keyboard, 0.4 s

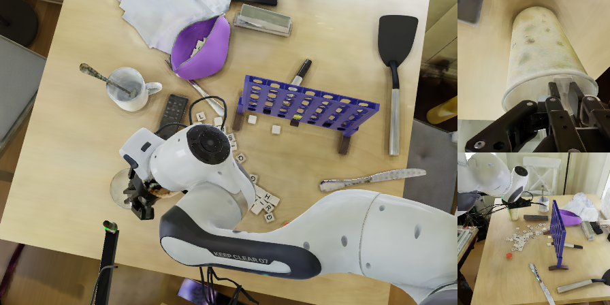R -203 946 66, -53 83 -17, 15 -11 -98, 17. Camera 1051, 1 99 17, 100 -1 0

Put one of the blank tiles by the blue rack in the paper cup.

> w1 x17
